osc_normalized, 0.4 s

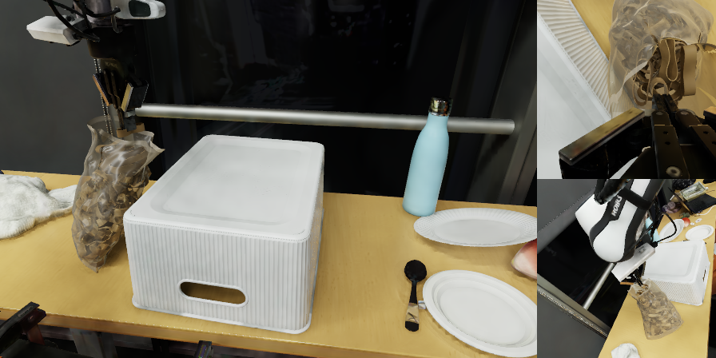R 621 152 237, 0 -1 -100, 41 91 -1, 5. Camera 88 -268 443, 86 25 -45, 29 -96 1

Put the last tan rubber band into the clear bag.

[-0.035, 0.000, -0.084, -0.009, -0.002, 0.004, 0.99]
